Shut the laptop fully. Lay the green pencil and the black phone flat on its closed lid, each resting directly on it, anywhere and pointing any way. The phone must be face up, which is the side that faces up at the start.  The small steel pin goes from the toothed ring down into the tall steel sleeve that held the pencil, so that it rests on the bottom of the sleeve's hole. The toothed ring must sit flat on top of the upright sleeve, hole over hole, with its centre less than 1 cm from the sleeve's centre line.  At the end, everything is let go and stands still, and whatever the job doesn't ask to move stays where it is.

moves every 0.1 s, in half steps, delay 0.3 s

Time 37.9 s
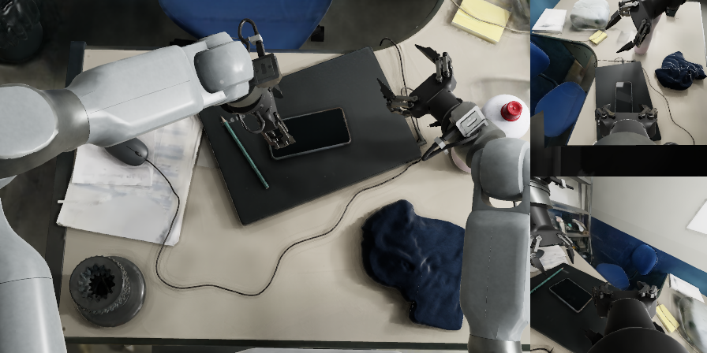C574 R557783384458545579575468558088e579764235 L510796360541591510522501402089e422680310

hold
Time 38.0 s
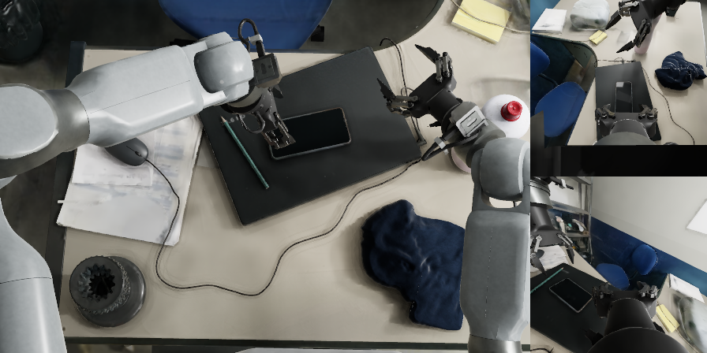C574 R557783384458545579575468558088e579764235 L510796360541591510522501402089e422680310

done
